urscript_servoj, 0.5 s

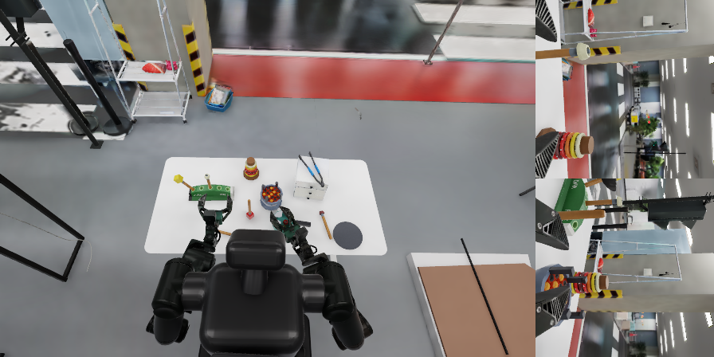R joints 17 -22 18 -105 -15 -13 10, 448 -80 144, 85 52 1, 52 -85 -3, 45. L joints 14 14 -11 -115 8 5 16, 520 202 180, 100 0 -4, 0 -100 -3, 96. Camera -169 -22 1339, 55 -1 -83, 1 -100 2
servoj([0.2911, -0.3860, 0.3057, -1.8381, -0.2534, -0.2279, 0.1659]) # right
rq_move(136) # right
servoj([0.2510, 0.2513, -0.1993, -2.0099, 0.1397, 0.0897, 0.2847]) # left
rq_move(0) # left

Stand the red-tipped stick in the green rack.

servoj([0.2243, -0.3848, 0.3863, -1.8011, -0.2286, -0.2159, 0.2436]) # right
rq_move(144) # right
